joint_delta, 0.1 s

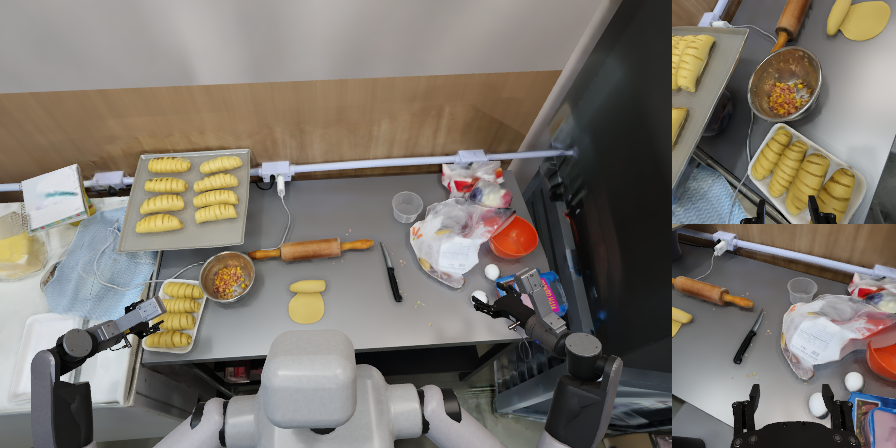R joints -64 46 106 -123 48 59 71, 259 -421 228, 75 33 -57, 41 -91 1, 70. L joints 79 54 -102 -121 -26 18 -78, 281 442 157, 57 -22 -80, -78 -44 -44, 49. Camera -97 -18 1144, 54 -3 -84, -6 -100 0

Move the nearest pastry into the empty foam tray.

L512467505471549403484499
